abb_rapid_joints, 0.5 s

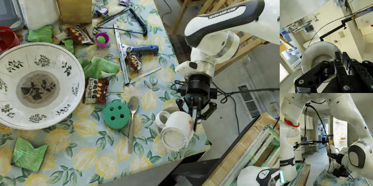R joints -26 36 5 -122 38 74 -137, 317 69 175, -53 85 4, -75 -48 46, 9. Camera 404 355 795, 15 -35 -92, -68 -71 16
MoveAbsJ [-26.3,36.3,5.0,-122.1,37.7,74.0,-137.3], vmax, fine, tool0;
g_MoveTo 9.1;

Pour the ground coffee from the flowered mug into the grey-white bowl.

MoveAbsJ [-24.8,23.9,3.8,-133.7,43.5,84.7,-122.9], vmax, fine, tool0;
g_MoveTo 0.3;
